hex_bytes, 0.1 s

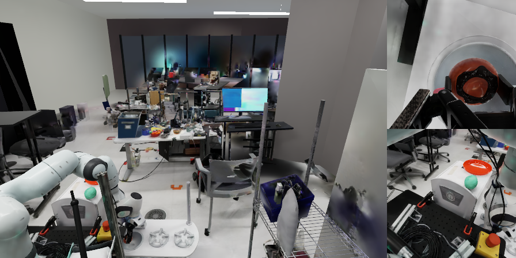R -429 1134 1019, -24 97 -2, -26 -5 96, 61. Camera 799, 0 34 94, 100 0 0

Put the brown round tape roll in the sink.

7DC807860800800800C44
